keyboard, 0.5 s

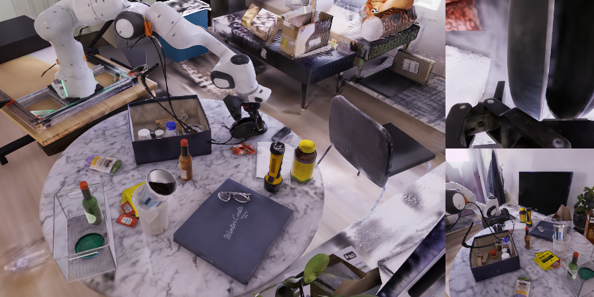R 155 940 1239, 26 96 6, -26 1 97, 88. Camera 972, 0 65 76, 100 0 0

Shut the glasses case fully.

> a13 s3 k1 j4 x1
